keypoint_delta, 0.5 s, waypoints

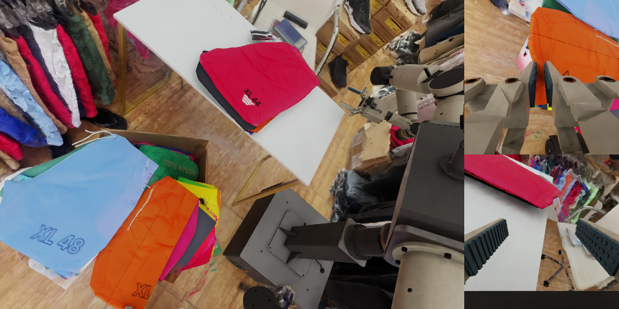R 784 629 600, -78 34 53, 43 -34 84, 76. L 30 853 -191, -33 76 56, 40 -43 81, 9. Camera 914, 36 87 35, 92 -38 0

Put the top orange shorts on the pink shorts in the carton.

L500500500505494511494506489
